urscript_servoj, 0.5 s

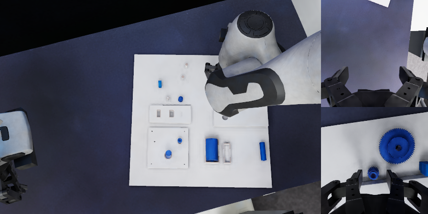R joints -16 16 13 -146 -11 161 -13, 453 -257 36, 0 0 -100, -43 -90 0, 42. L joints 0 -40 1 -154 0 112 45, 325 256 304, -3 -1 -100, -100 -1 3, 85. Camera 166 19 990, 27 -8 -96, -28 -96 0
servoj([-0.2750, 0.2830, 0.2226, -2.5432, -0.1887, 2.8142, -0.2190]) # right
rq_move(130) # right
servoj([0.0037, -0.6967, 0.0198, -2.6840, 0.0036, 1.9547, 0.7877]) # left
rq_move(0) # left

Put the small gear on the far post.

servoj([-0.2712, 0.2823, 0.2216, -2.5340, -0.1874, 2.8057, -0.2184]) # right
rq_move(128) # right
